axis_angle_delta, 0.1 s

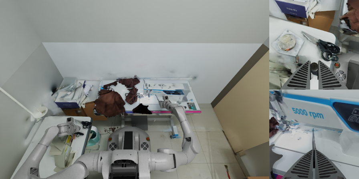R 654 -345 88, 69 16 -71, 23 -97 1, 2. L 348 482 80, 39 11 -91, 26 -97 0, 21. Camera -129 -41 1233, 64 -2 -77, -1 -100 1

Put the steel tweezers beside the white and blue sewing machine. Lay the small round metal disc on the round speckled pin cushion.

right position: -0.2 -0.1 -0.2; rotation: -0.46 0.85 0.27 0.2; gripper: 0.0
left position: 0.2 0.1 0.1; rotation: -0.11 -0.94 0.33 0.1; gripper: 0.0
